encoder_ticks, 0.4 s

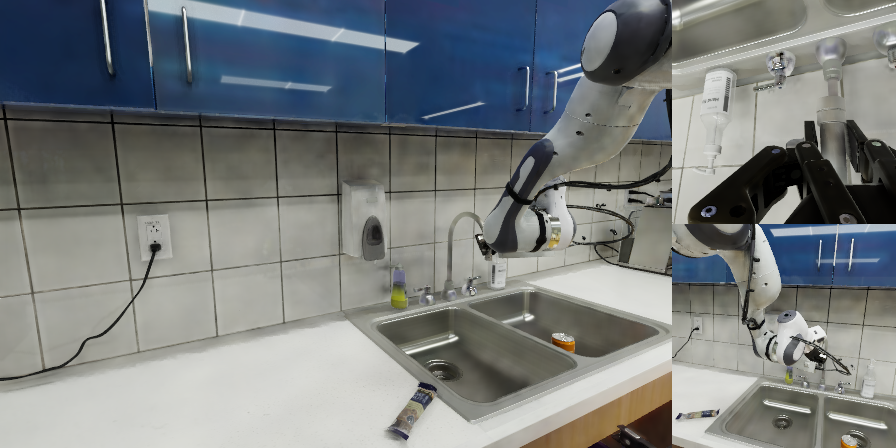R joints -35 30 8 -119 -6 199 -5, 680 -338 226, 71 -30 -64, 37 93 -3, 24. Camera -45 467 450, 92 -38 -13, -39 -92 -3
1648,2388,2134,693,1979,4310,1993,24

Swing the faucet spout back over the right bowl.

1430,2494,2290,825,1827,4272,2002,24
